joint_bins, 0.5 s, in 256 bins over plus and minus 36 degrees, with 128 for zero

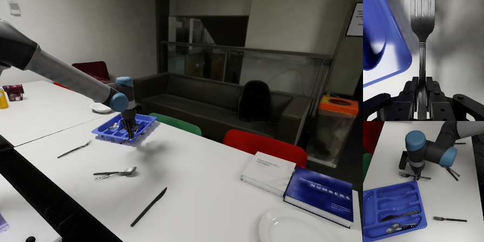R joints -197 -57 93 -128 -93 -12, 659 -76 86, 0 -6 -100, -9 -99 6, 9. Camera 10 -835 616, 75 51 -41, 57 -82 3

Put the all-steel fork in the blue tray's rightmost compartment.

150 156 77 150 121 103 0
